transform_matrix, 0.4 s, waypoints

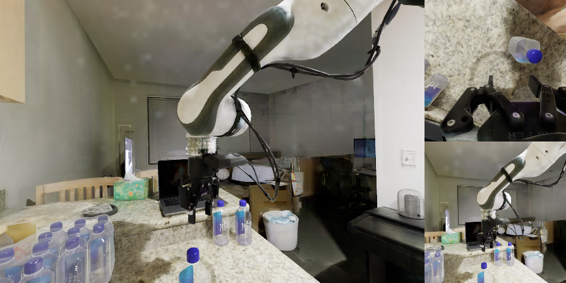R 476 13 233, 3 2 -100, -12 99 1, 65. Camera 111 324 434, 71 -70 1, -70 -71 -2
matrix: -0.992 -0.123 0.033 0.476 -0.123 0.992 0.018 0.013 -0.035 0.014 -0.999 0.233; gripper: 0.065

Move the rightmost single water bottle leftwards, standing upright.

matrix: -0.990 -0.138 -0.003 0.577 -0.138 0.990 0.000 -0.145 0.003 0.001 -1.000 0.226; gripper: 0.064
